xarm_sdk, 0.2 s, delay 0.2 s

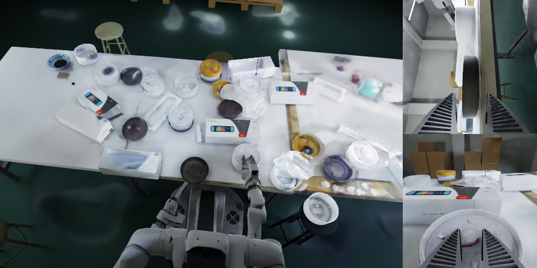R 574 -218 88, 94 8 -34, 8 -100 0, 38. L 377 138 19, 91 -41 0, 0 0 -100, 55. Camera -112 25 1411, 53 3 -85, 10 -99 2
right.set_servo_cartesian([574.0, -218.2, 88.0, 179.9, -70.0, 4.8])
right.set_gripper_position(266)
left.set_servo_cartesian([376.8, 137.9, 19.0, -90.0, 0.1, -114.2])
left.set_gripper_position(387)

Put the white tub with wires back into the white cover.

right.set_servo_cartesian([572.9, -216.9, 92.9, 179.7, -70.0, 4.9])
right.set_gripper_position(329)
left.set_servo_cartesian([404.2, 129.6, 18.2, -90.0, 0.1, -114.3])
left.set_gripper_position(391)
